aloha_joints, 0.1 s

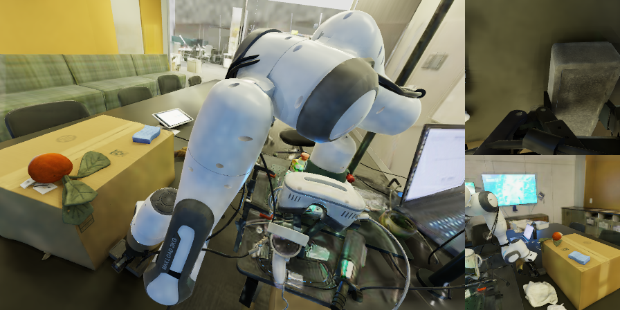R joints 57 66 -11 -107 49 194 13, 506 335 18, 41 2 -91, 13 99 7, 46. Camera 198 564 625, 17 -84 -52, -95 -28 15
[0.999, 1.156, -0.195, -1.873, 0.850, 3.381, 0.219, 0.55]

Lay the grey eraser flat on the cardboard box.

[1.005, 1.146, -0.199, -1.885, 0.853, 3.373, 0.221, 0.07]
